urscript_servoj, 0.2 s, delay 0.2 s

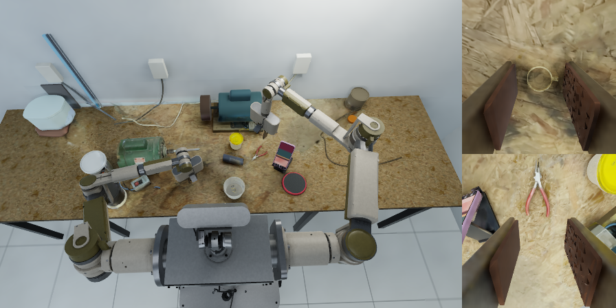R joints 2 73 -59 91 91 -90, 578 -196 201, 1 0 -100, 74 67 0, 34. L joints 23 66 -96 -68 83 76, 430 171 15, 0 0 -100, -51 86 0, 34. Camera -100 -39 1272, 47 0 -88, -3 -100 -2
servoj([0.0282, 1.2819, -1.0266, 1.5821, 1.5861, -1.5712]) # right
rq_move(151) # right
servoj([0.4027, 1.1521, -1.6788, -1.1866, 1.4544, 1.3224]) # left
rq_move(151) # left

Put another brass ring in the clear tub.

rq_move(150) # right
servoj([0.4065, 1.1530, -1.6757, -1.1831, 1.4526, 1.3241]) # left
rq_move(152) # left
